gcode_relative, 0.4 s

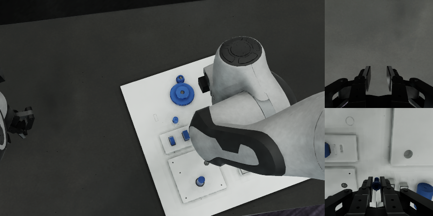R 379 -173 77, -17 -6 -98, 18 -98 3, 12. L 430 290 181, 0 0 -100, 18 -98 0, 26. Camera 157 26 1007, 31 -6 -95, -18 -98 0

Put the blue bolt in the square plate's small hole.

T1 G91 G1 X-27.3 Y25.4 Z-0.3 A-0.9 B2.2 C-0.1 S0.0
T2 G91 G1 X0.0 Y0.0 Z0.0 A0.0 B0.0 C0.0 S26.2
